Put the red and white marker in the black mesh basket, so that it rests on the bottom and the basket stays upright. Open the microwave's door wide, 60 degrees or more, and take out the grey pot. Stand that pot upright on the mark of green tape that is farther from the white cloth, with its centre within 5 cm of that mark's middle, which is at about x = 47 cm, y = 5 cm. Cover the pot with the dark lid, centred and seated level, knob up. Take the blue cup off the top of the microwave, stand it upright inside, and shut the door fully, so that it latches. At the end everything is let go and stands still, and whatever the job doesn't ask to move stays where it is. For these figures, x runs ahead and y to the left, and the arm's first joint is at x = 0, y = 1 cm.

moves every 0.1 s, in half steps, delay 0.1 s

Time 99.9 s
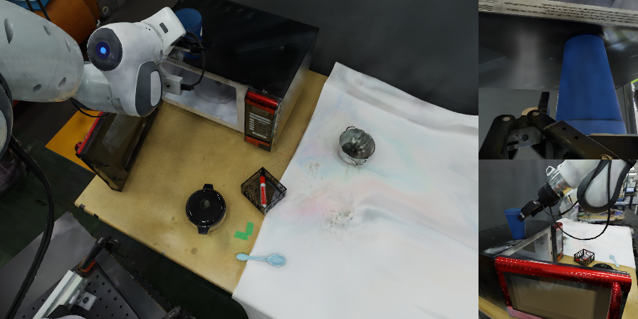C563 R458649420523560576404500529090e416553289

R512506538
R512504532
R510504526
R510506524
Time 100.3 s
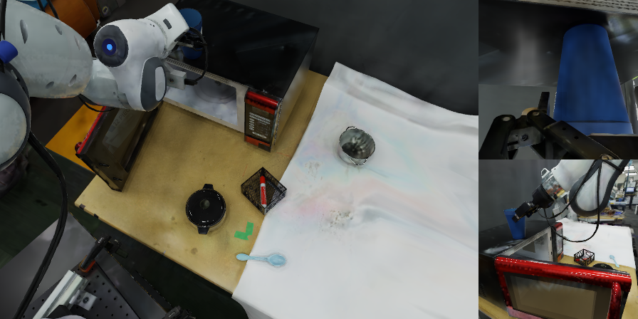C563 R459650426523559578404500529090e417557293

R510506522
R512506522
R510506516
R510506512
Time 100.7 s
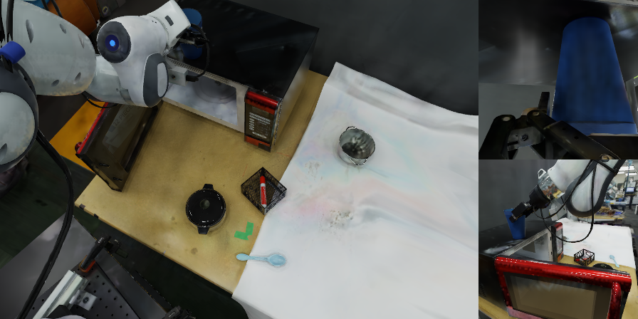C563 R460650429523558578404500529090e418559294

R508506506
R506504502
R506504500
R506504500
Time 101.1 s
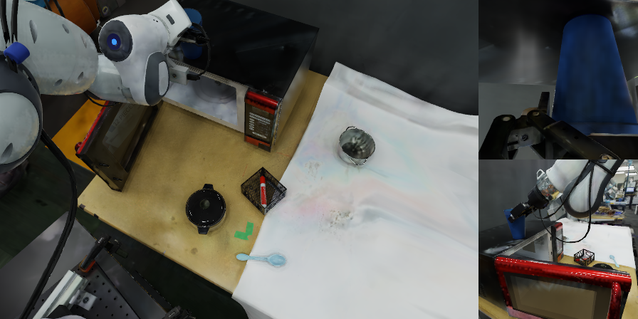C563 R460650429523559578404500529090e418560295

R504502500
hold
hold
hold
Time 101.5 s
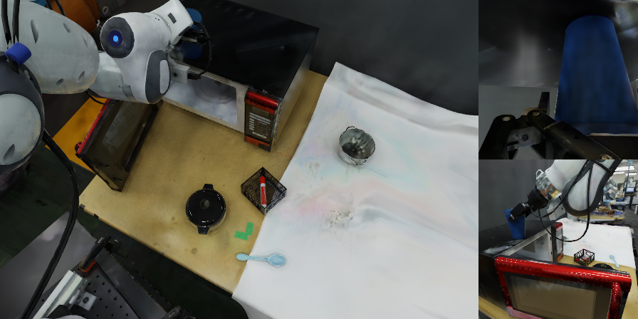C563 R461650430523560577404500529090e419560295

hold
R500500498502500500460
R500500498502500500460
R500500498502500500460
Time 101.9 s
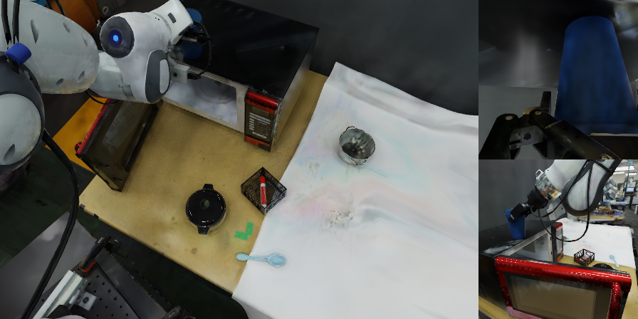C563 R461650430523560577404500529082e419560295

R500500498502500500460
R500500498502500500460
R500500498502500500460
hold
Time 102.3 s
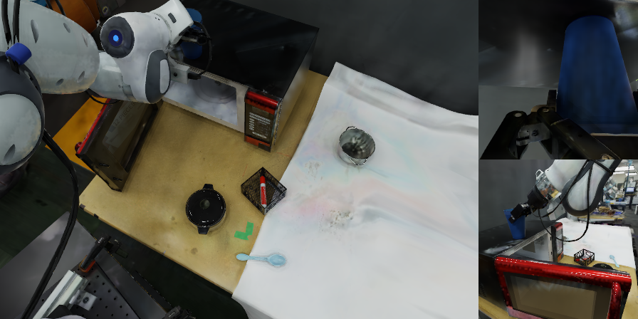C563 R461650430523560577404500529077e419560295

hold
hold
hold
hold
hold
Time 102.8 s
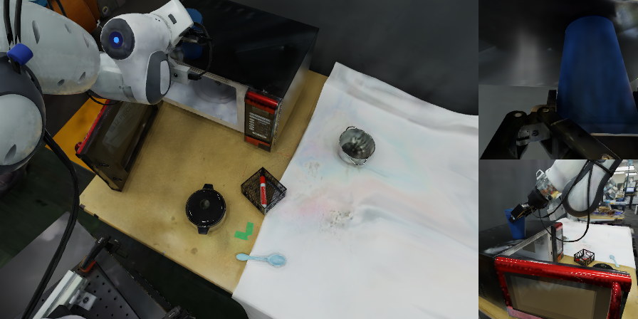C563 R461650429523559577404500529077e419560295

hold
hold
R490472466496502500490
R482446432494502502490
R475448404490506502490
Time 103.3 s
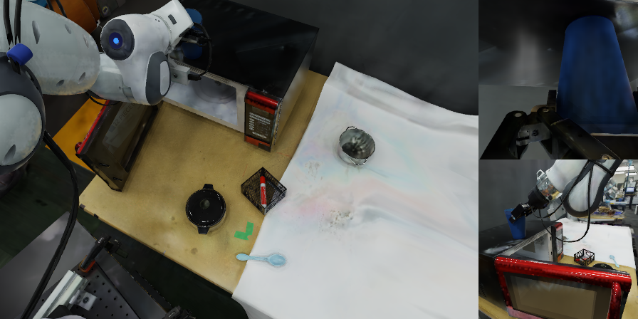C563 R461650429523559577404500529077e418559294

R473456384488508504490
R473476374484510506490
R479488396486508506490
R485510402484510506490
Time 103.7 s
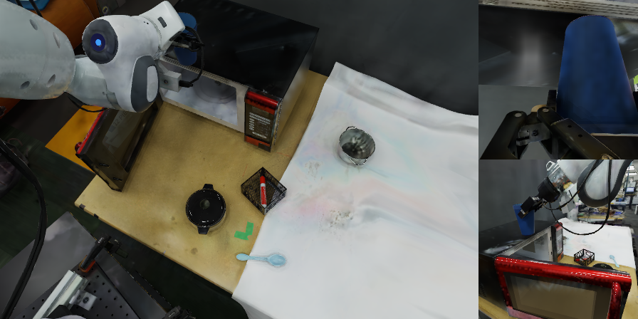C563 R458646417524562575405500531077e415550286

R491526404482512506490
R493540402482512506490
R498558420484512506490
R506568438486510504490
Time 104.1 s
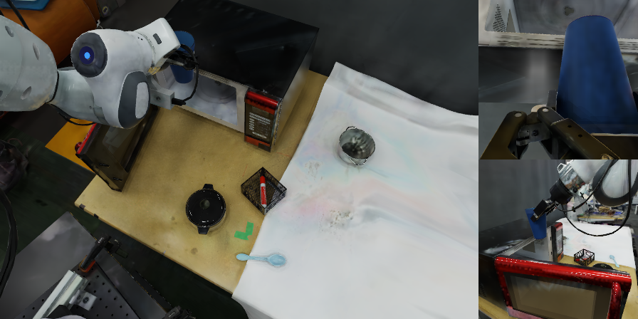C563 R457651405526567569407499536077e412546282

R514576454488510502490
R516556474492508500490
R520562488496506500490
R522570498498506500490
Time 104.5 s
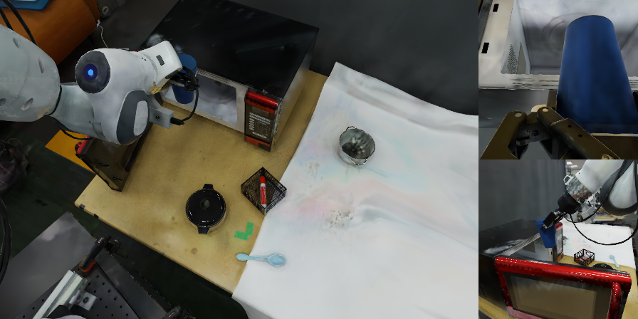C563 R458662397527572564408499539077e411547284

R528582500498508500490
R526566506500508500490
R526568512500508500490
R526572516500508502490
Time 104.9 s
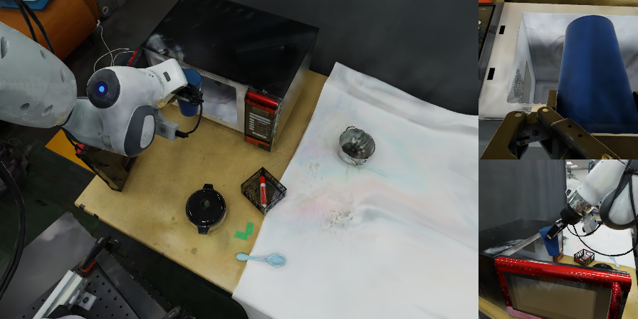C563 R460674394528574561409501541077e413553290

R530582516500510502490
R526564518502508502490
R532568524504508500490
R534570532504510500490
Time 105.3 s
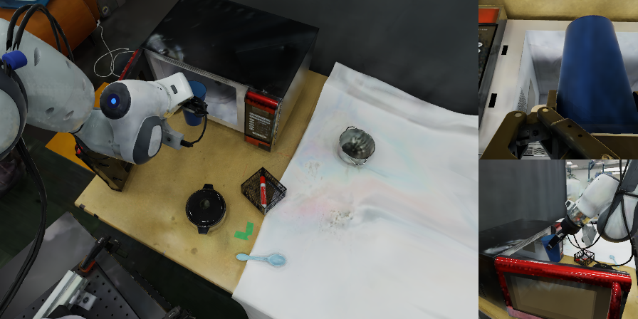C563 R462684393529575559409501543077e415559295

R538576538506510500490
R544574556510510498490
R550568574514510496490
R552556580514510494490
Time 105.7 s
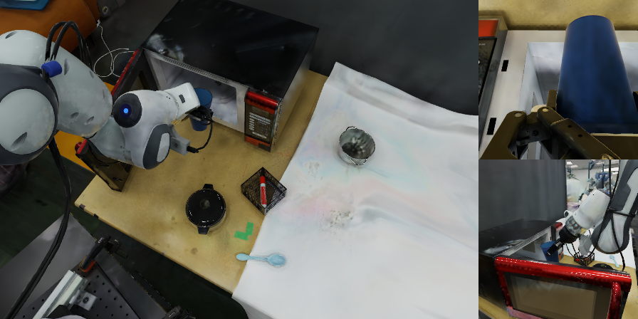C563 R467696397531574559411501545077e418570302

R553542594518510492490
R555530602520510490490
R551520598520508490490
R547514594520506490490
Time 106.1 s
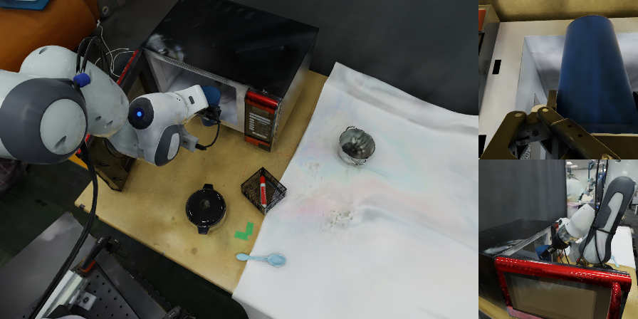C563 R473702407535569563413500549077e419583308

R541512588518506490490
R536508580516506490490e482588526
R532506572514504490490
R522504560512504492490
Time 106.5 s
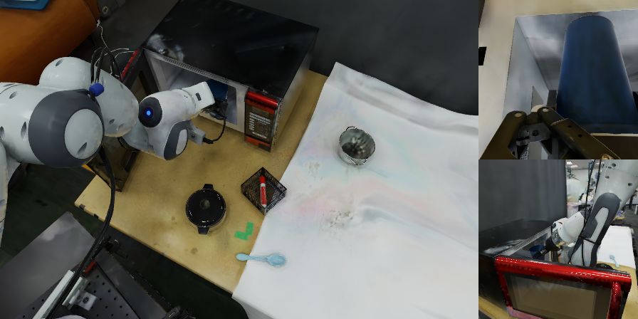C563 R478704416539564567414500550077e419593311

R516506552510502494490
R514508544508502496490
R512508538506502496490
R512508534506504496490
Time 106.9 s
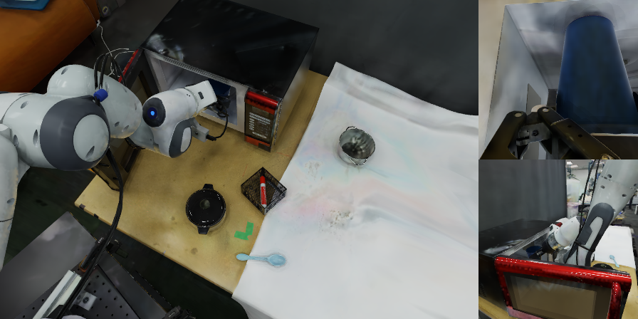C563 R479706420540561568414500550077e419598312

R512508532504504498490
R510508532
R508506530
R506504526
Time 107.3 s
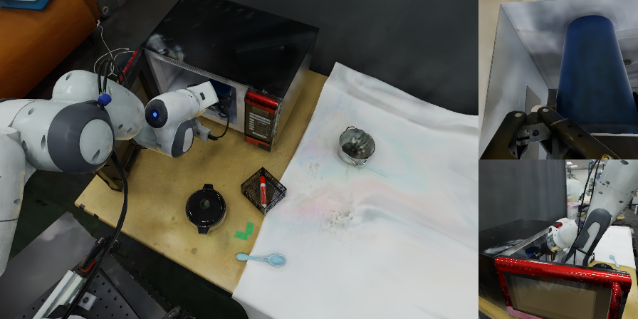C563 R481708422541560569414500551077e419603313

R506500522
R504500518
R502500516
R502500514
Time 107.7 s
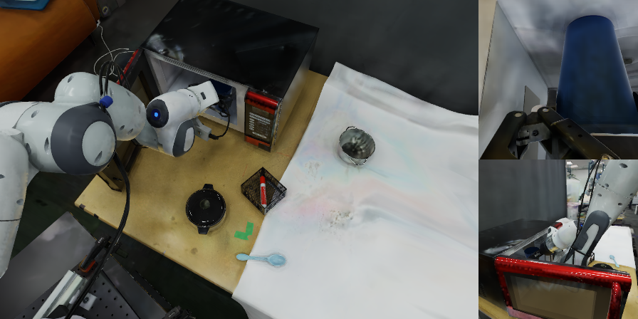C563 R481708423541559569414500551077e419604313

R500500514
R500500510
R500500506
hold
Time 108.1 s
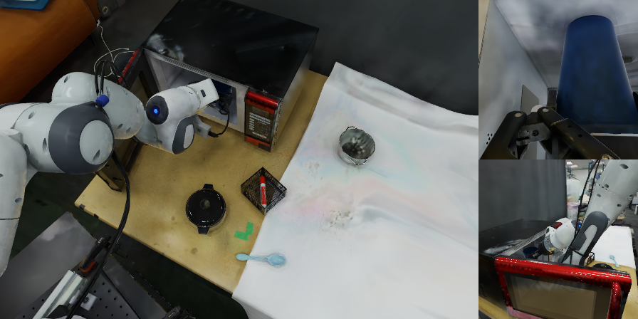C563 R481708425541560569414500552077e418605313

hold
hold
hold
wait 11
R500500498500500500514
